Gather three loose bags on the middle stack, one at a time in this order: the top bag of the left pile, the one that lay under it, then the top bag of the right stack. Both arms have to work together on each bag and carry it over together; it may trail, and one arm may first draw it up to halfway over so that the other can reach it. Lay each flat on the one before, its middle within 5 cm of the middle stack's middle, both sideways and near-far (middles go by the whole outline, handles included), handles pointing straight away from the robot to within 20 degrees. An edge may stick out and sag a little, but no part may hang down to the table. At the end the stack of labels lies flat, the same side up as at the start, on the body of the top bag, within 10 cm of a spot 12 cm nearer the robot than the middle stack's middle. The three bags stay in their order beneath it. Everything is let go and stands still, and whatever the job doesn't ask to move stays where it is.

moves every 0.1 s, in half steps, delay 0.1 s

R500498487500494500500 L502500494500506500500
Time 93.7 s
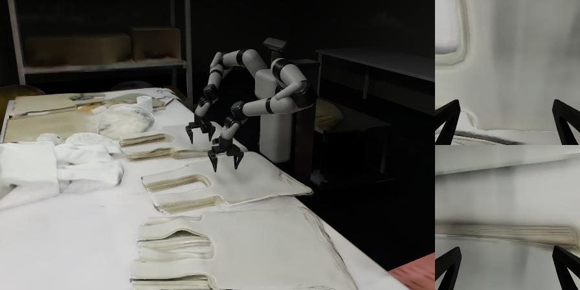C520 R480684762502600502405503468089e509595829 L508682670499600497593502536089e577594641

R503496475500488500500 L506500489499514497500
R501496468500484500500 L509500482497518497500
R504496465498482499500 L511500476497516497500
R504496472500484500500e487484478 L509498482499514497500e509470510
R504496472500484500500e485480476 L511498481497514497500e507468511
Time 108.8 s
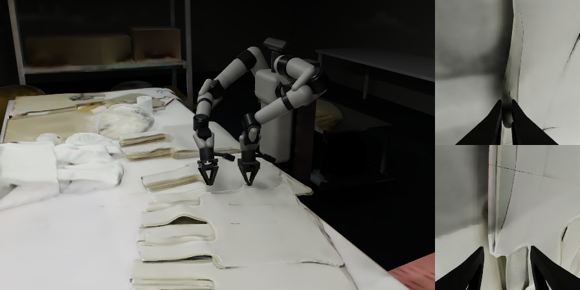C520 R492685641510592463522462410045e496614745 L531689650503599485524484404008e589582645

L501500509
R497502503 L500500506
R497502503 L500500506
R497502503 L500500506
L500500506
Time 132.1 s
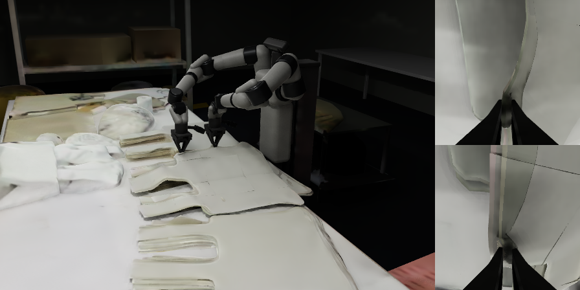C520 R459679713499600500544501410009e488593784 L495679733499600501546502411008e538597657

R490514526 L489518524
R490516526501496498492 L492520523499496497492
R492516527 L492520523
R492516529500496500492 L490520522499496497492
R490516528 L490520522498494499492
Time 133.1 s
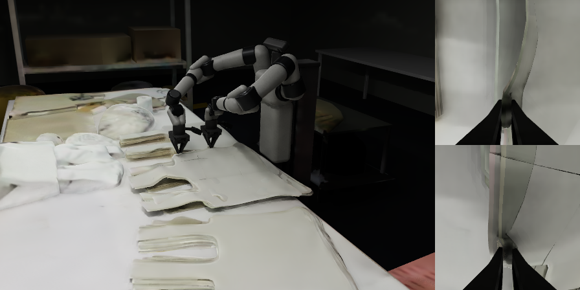C520 R456684723498600500548501412009e488595789 L491685744499600501550502413008e529604665

R494524521 L496528516
R496520516 L497522509
R501518515 L502522505
R503520516 L504524506
R503520516 L508526507
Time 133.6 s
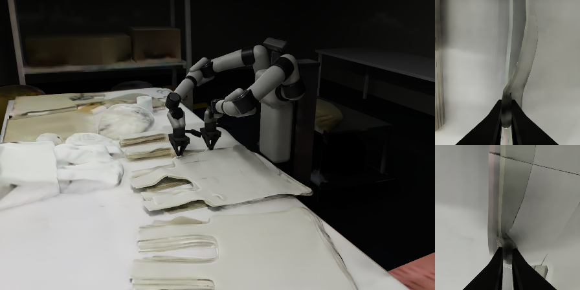C520 R456688726499600500550500413009e488597790 L491689747500600501551501414008e527608668

R503522514 L507524505
R503520514 L508522503498496499492
R502518513501498503492 L506522502
R500514513 L506518502
R503510510 L506514500
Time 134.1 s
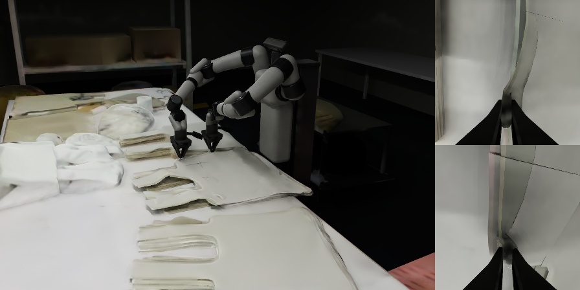C520 R457692728499600500551501414009e488599792 L492692750500600501551501414008e526610670

R505510510 L507512498
R507510511 L509512499
R507508511 L510510502
R507508511 L510508502
R505508510 L510508502
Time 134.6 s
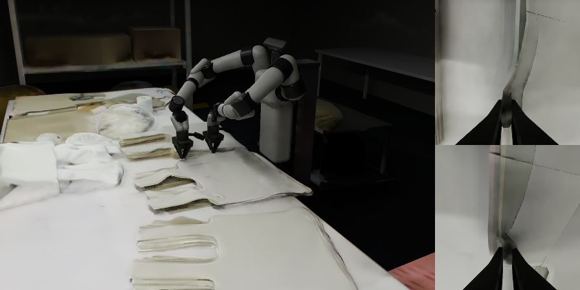C520 R459693728499600500551501414009e489599794 L494693751500600501552501414008e525611670

R505508510 L510508502
R507508511 L510508502
R507508511 L510508502
R507508511 L510508502
R507508511 L510508502
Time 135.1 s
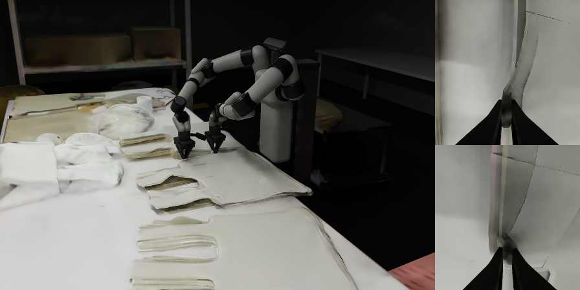C520 R461694729499600500551501414009e489598795 L496694751500600501552501414008e525611670

R505506510 L510508502
R501506509 L506506500
R498504506 L503506499
R498504506 L501506498
R498504506 L501506498
R498504506 L501506498
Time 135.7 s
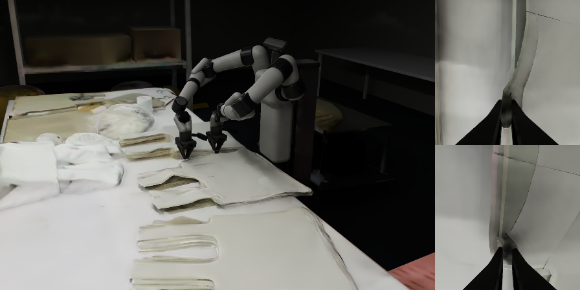C520 R463694730499600500551501414009e489598796 L498694752500600501552501414008e525612671

R499504504 L501506498
L501504498
L499504497
hold
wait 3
R499500502500500500518 L501500498500498500518
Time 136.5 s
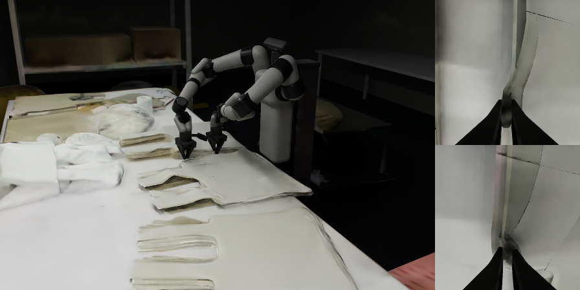C520 R462695731499600501550501414008e489598796 L498695752500600501552501415008e525612671

R499500502500500500518 L501500498500500500518
R500500500501500498516 L500500500500500500516
R500498494 L500494506
R502498494 L499494508
L502496507
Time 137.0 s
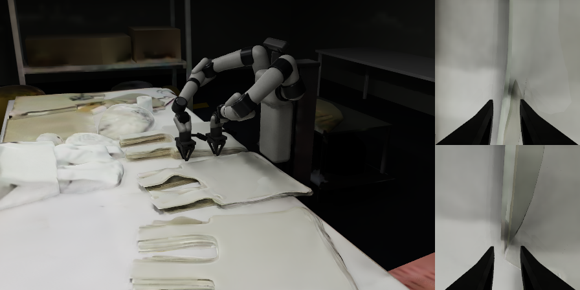C520 R462695732499600501550502413025e490598796 L498696751500600500553500415025e525612670

L501496504
R501490496500500500508 L501486498502500501508
R503478492498500499509 L503476492500500500508
R503470492500502500506 L505470487500502500505
R503468492 L504472482
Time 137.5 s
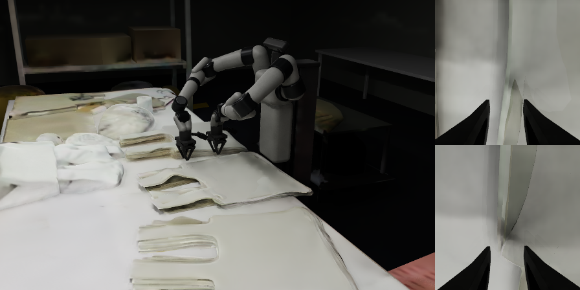C520 R463693731499600501550501413033e490597796 L498693750500600501553501415032e526611669

R501470492 L506472483
R503472492 L505472485
R501480496 L503480491
R502484494 L505486485
R505486493 L512486479499502497500
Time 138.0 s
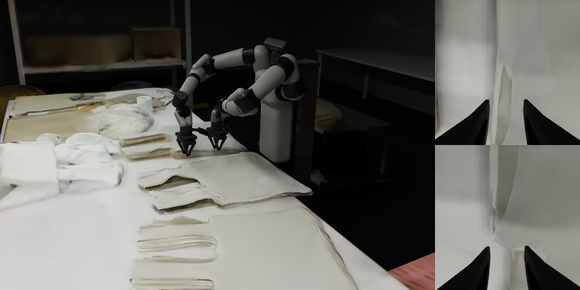C520 R464687729499600501550501413033e490594796 L499688747499600500553501415032e528606666

R506484489499502502500 L511484474
R505482485 L508482473498502499500
R503484486 L510484472
R500484487499504502500 L510484472498504499500
R502486488 L508486477
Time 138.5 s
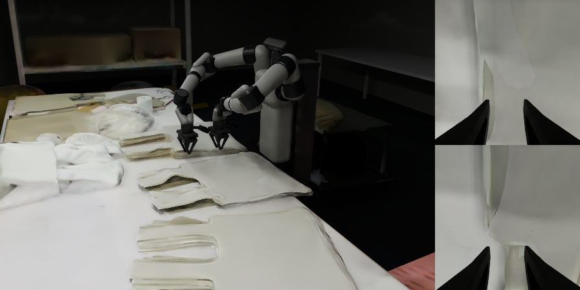C520 R465683726499600501550501413033e490592795 L501684741500600499551499414032e532602662

R503490486 L508490477
R503494486502504501500 L511492476
R504494484 L512494472500502500500
R506494479 L512494472
R505494481499504502500 L515496471500504500500
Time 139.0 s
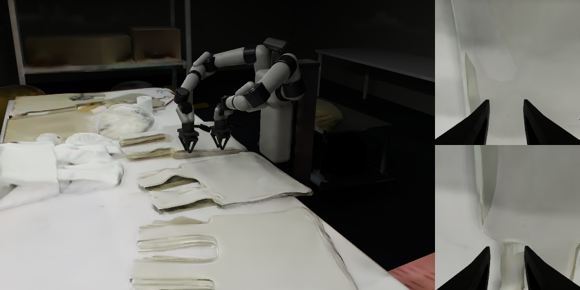C520 R466682724500600501548501412033e490591795 L503682735500600499550499413032e537599657

R504494482 L515496471
R504494482 L513496471498502499500
R505496485 L510496478
R506496483 L510498478
R504498482499504502500 L513498477500504500500
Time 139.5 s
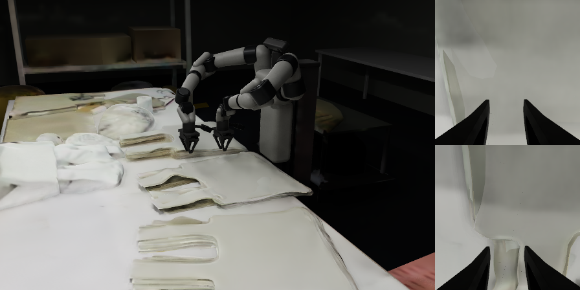C520 R467681721499600501547501412033e490591793 L506681729501600498549497413032e542595654

R507498479 L515500471
R509498482 L515498471
R509498482500502500500 L515500471500502500500e523470496
R509500482 L514500473500504500500e522468497
R507500481500504500500 L510498472
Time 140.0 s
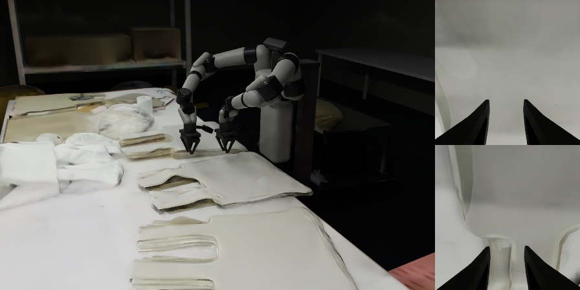C520 R469680717499600500546501411033e490591791 L509681722501600498546497411032e548591651

R505500485 L509498476
R505500485 L513500475499502497500
R505500485 L513500475
R506500483500504500500 L514500473
R507500481 L514500473499502502500
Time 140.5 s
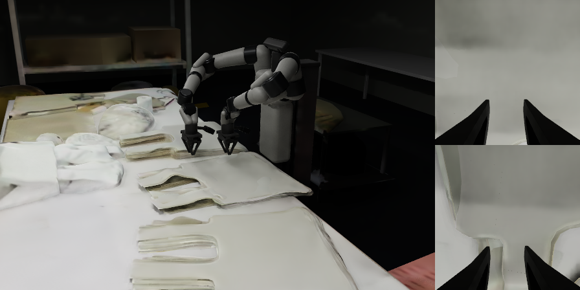C520 R470680714499600500545501411033e489592789 L511681716502600497545496411032e553587650

R506500483 L516498474e523474500
R506500483 L516498474500504500500e523472502
R506500483502504501500 L509496469
R505500487 L507500475
R505500485 L510502474498500499500
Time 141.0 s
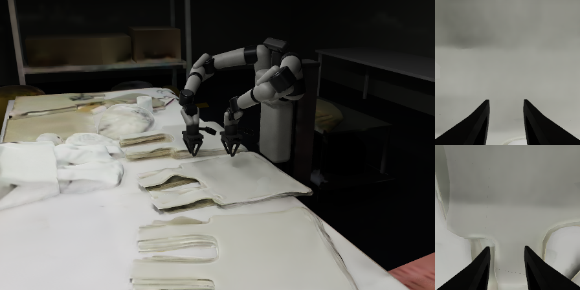C520 R472680711499600501544501410033e489592787 L514681710501600496543496410032e559582650

R504502484500504500500 L510500472
R506502483 L512500468
R508502484500504500500 L513500469498502499500
R506502483 L513500471e521480506
R508502484 L511500470e521480506
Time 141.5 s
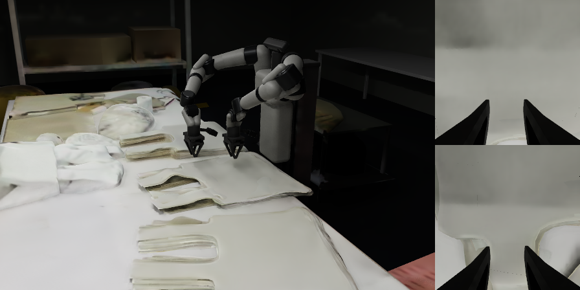C520 R473680708499600501542501409033e489593785 L517681704502600495541495409032e565580649

R509502482500504500500 L508500467
R505500487 L508500473500500500500
R505500487 L510502474498502499500
R505500485500504500500 L512500472
R507500481 L513500469
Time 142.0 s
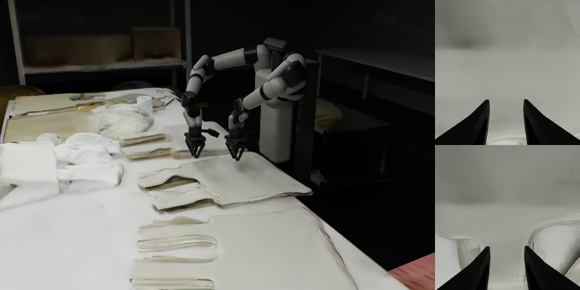C520 R475680705499600501541501409033e488593783 L520681698502600494540494408032e569577649

R507500481 L512500466500502500500
R506500483500504500500 L510500467
R506502483 L512500468
R506500483500506500500 L512500468498500499500
R505500485 L511500474
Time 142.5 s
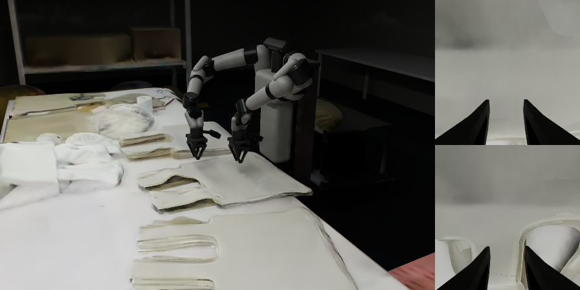C520 R477681701499600500540501408033e488594781 L523681690502600494538494408032e575575649

R505500485 L511500476
R506500483 L512500472500502500500
R506500483 L513502469
R506500483500504500500 L512500468498502499500
R506500483 L513500469
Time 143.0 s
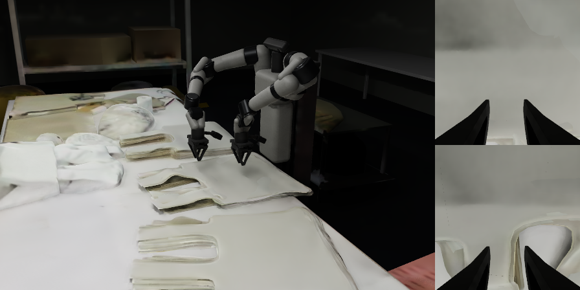C520 R478681698499600500539501408033e488595779 L525681684502600493537493407032e580574650

R507500481500506500500 L513500469
R507500481 L513502469500500500500
R505500485 L511500476
R505500487 L511500474498502499500
R505500485 L512500472
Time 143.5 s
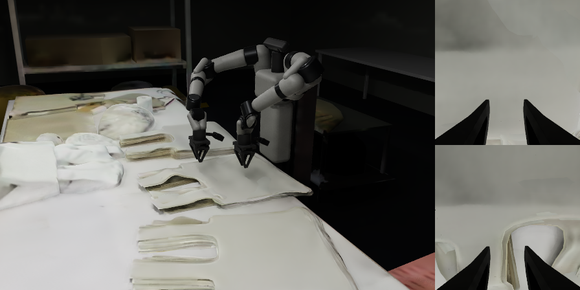C520 R480681694498600500538501407033e488596776 L528681678502600493535492407032e584573650

R506500483500504500500 L512500468
R509500482 L512500468500502500500
R506500483501506498500 L513502469
R506500483 L513502469
R506500483 L513500469498500499500
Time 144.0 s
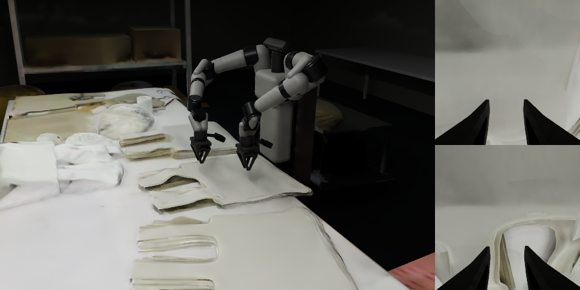C520 R481681691499600500536501407033e488596774 L530681671502600492533492406032e587573651

R507500486 L511500476
R507500486 L510500478500502500508
R505500485502504501500 L508500473500502500508
R506498483 L510500467498500499506
R507498481500504500500 L510502467499502497500
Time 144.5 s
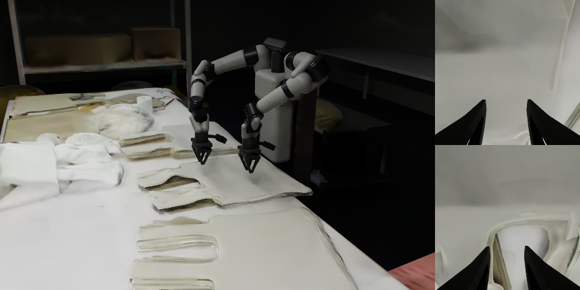C520 R483681688499600501535501407033e488597771 L532681665502600491532490406039e590572651

R506498483 L509500469
R506500483500506500500 L508500467
R508500484 L507500469
R507500486 L505500474499500502500
R507500488501504498506 L502500477499502502511
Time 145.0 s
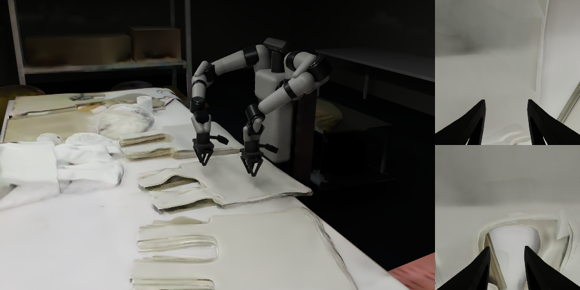C520 R484681685498600501534501406033e488598768 L534682657503599490531490405040e591572652

R505500487500504500506 L503500474500502500511
R506498483 L503500467501502498506
R508498484500504500500 L503500469
R506500483 L505502470498502499500
R505500485 L505502470
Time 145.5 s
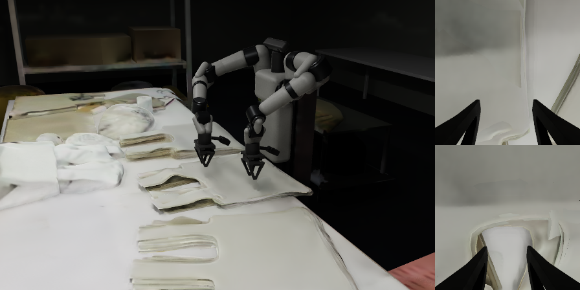C520 R486681681498600500533501406038e489599766 L534682651502599489529489405050e591572652

R508498484 L503500469
R505498487 L503500475
R505498485501506498505 L503500475500502500510
R507500486501506498505 L505502474501504498510
R508500484 L505500468500502500507
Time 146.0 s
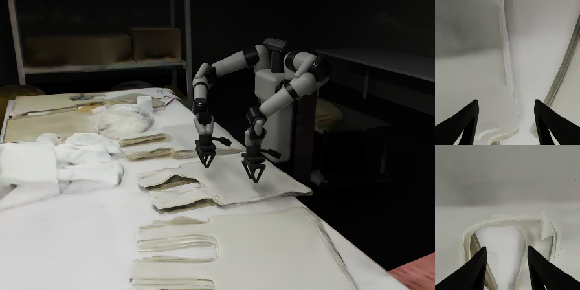C520 R487680678499600500531501405040e489600763 L535682644502599488527488404056e591573651

R508500484 L503500469
R505498485502504501500 L502502471500502500500
R508498484 L505502468
R508498484e502512490 L504502472
R507498486500504500500e500512494 L502500477
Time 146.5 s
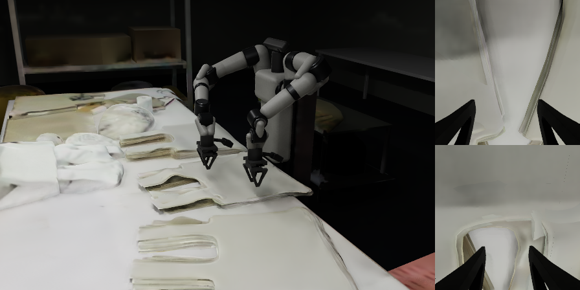C520 R489680675499600501530501405042e490600761 L536682636502599488526488404059e591573651

R504502489 L501500479499502497510
R503502491 L502500482499502497510
R504500489 L500500481500502500507
R502500490500504500500 L499502485
R501500492 L501502485
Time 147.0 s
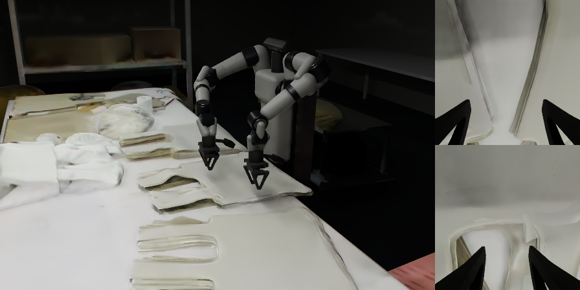C520 R490680673500600501530501404042e490602759 L536682631502599487525487404069e590574650

R501500492 L499500485
R501498492 L498500487500502500500
R501498492 L498500489
R500498494 L499502491
R500500494 L499500491
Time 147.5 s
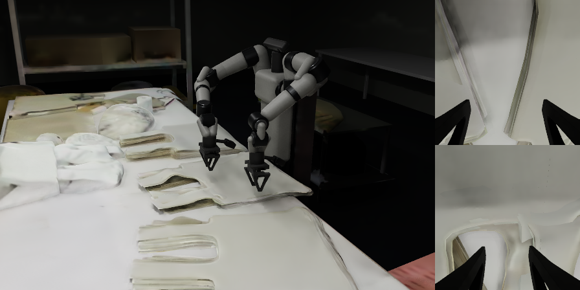C520 R491680671500600500529500404042e490603758 L537683628502599487524487404069e589574650

R500500494 L499500491
R500500494501504503500 L499500491
R498500493 L500500489501502498500
R500500494 L499500491
R499500496 L497500490
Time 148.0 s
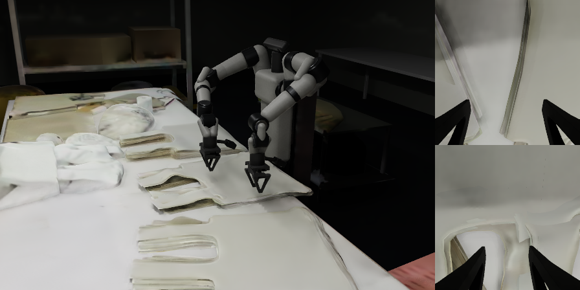C520 R492680670499600501528501404042e491603757 L537683625502599487524487404069e589574650

R499500496 L499500491
R499500496 L499500491500502500500
R500500494 L499500491
R499500496 L499500496
Re504492495
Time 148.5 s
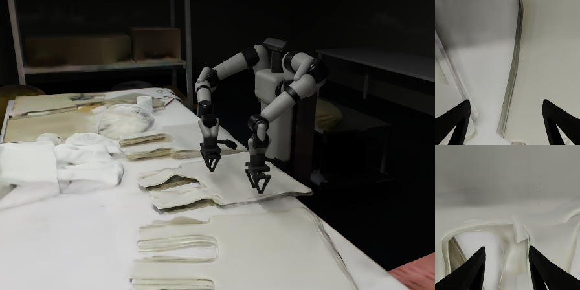C520 R492680669499600501528501404042e491603756 L537683623502599487523487404069e588575650

R496500499e504490495
R497498497
R499498496
hold
hold
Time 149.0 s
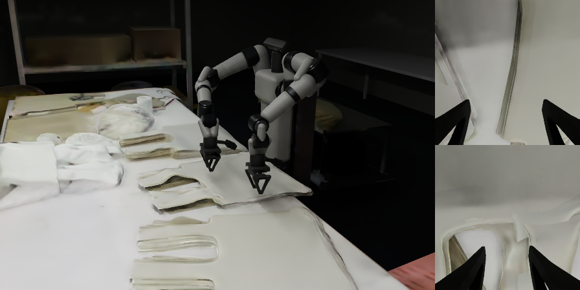C520 R492680669498600501528502404042e491602755 L537683623502599487523487404069e588575650

hold
hold
hold
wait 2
L501512498498500499487
L503524497498500499487
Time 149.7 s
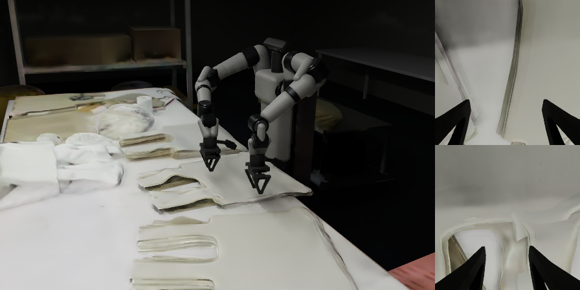C520 R491680669499600501527501404042e491602755 L537683623502599487523487403066e588575649

L506532496500500500492
L508532495
L510532495498498499486
L509532499501498498486
L510534497501498498492
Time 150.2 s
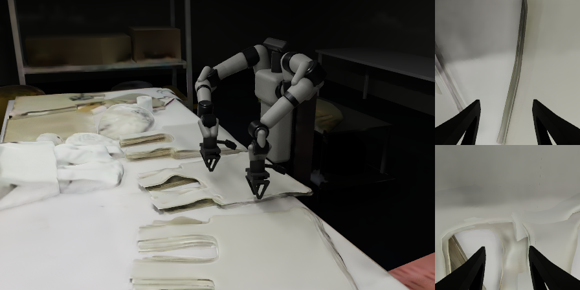C520 R491680669499600501527501404042e491602755 L537689623502599487523487403045e585577648

L510534497
L510532497
L510532495
L508534495
L507526498
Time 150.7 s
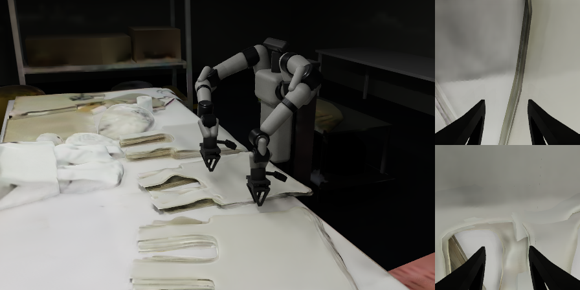C520 R491680669499600501527501404042e491602755 L538697622502599487523487404040e582581646

L507526498
L506528496
L506526496
L504514499500500500460
L503504499498500499460
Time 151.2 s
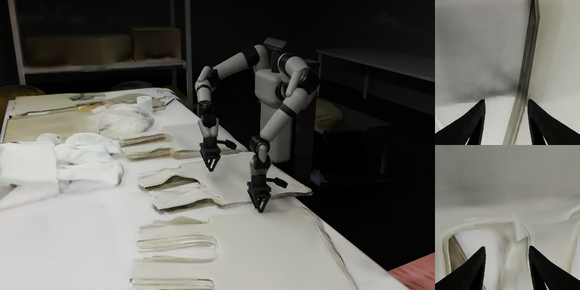C520 R491680669499600501527501404042e491602755 L539703621503599487523487404034e579584645

L503502499498500499473
L503502499500500500492
L503502499500500500492
L503502499500500500492
R504502495494502498500 L503490499
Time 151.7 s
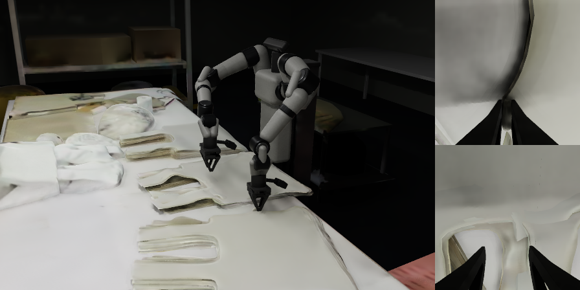C520 R491680669499600501527501404042e491602755 L538703621502599487523487404008e579584645

R507504488491502497500 L503476499
R507506486489500496500 L503468499
R507506488491498497500 L502464501
R503504492494498498500 L504480501
R505504493494498498500 L506480502
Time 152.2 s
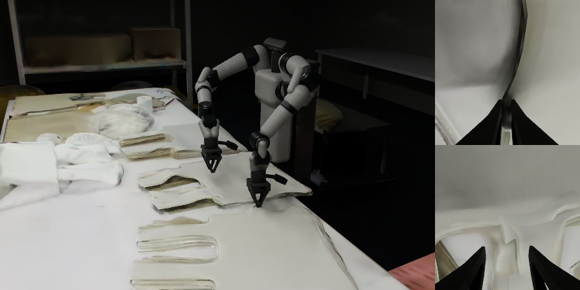C520 R493680665501600494526494404042e491603755 L538698621502599486523486404008e581581646

R504506489490500498500 L506474502
R505506487488498498500 L506466502
R505504487488498498500 L502466501
R499504496494500498500 L503480503
R502504494494500498500 L505482510
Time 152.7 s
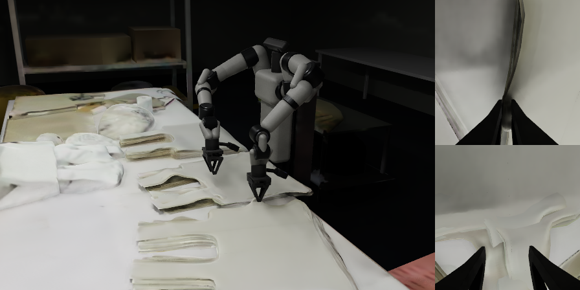C520 R495681662504599486527486405042e491605756 L538692620502599486523486404008e584578648

R505506487490500498500 L506480519
R505506481486500497500 L504474523
R507506481488500498500 L503474520
R505508485490498498500 L504476518
R504506484492500499500 L504484523501496498492
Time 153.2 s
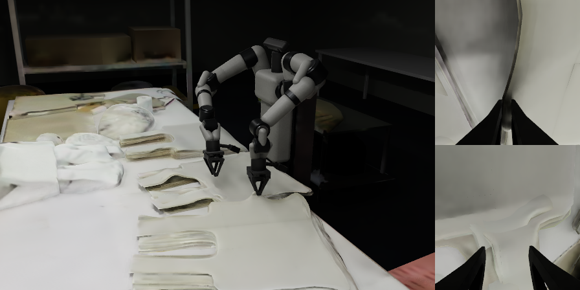C520 R497682658506597478526477406042e491607756 L538687625502599487522487403008e587576649

R504504482494500498500 L504490529
R502504482494500498500 L507494534
R508502477492498497500 L507494532500498500492
R510502478494498498500 L506494532
R505502485 L503494522
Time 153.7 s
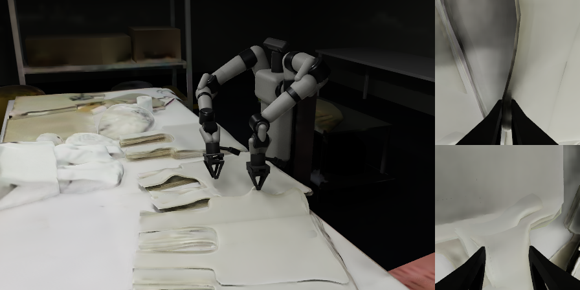C520 R497684654507596473525472407042e491610755 L538685631503599486524486404008e590574650

R507500486 L503498522500496500492
R505500485 L503502527
R508500484 L505506534
R508500484497496501500 L502506530
R508500484 L502504530500496500492
